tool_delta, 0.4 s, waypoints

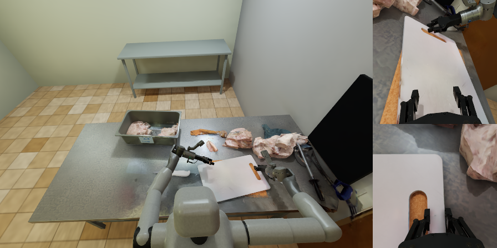R 507 1106 591, -15 77 62, 97 0 24, 25. L 155 1040 600, 93 33 -16, 9 -62 -78, 61. Camera 1123, -2 72 69, 100 3 0

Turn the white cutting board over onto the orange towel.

R500502500509500489475 L500500500500500500499
